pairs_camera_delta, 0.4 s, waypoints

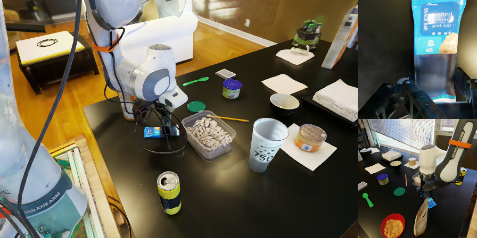R -46 46 806, 3 75 66, -1 -66 75, 56. Camera 575, -3 -76 -65

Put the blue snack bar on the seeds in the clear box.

position x=-10 y=-22 z=-23 rotation rx=-0.4 ry=+0.8 rz=+0.6 grip=-40
